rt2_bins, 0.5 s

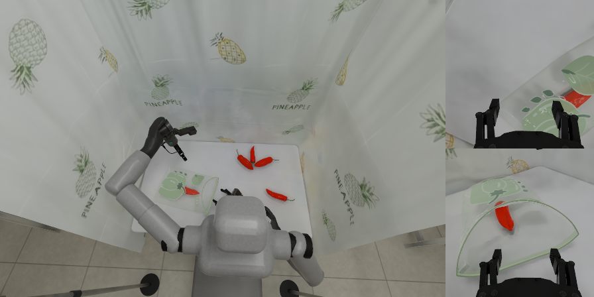R 272 77 85, 49 83 -28, 85 -52 -7, 69. L 480 297 162, 1 -19 -98, -81 -58 10, 72. Camera -104 46 1236, 51 2 -86, 4 -100 1

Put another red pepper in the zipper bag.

0 108 83 131 140 122 89 12 128 128 128 128 128 128 0
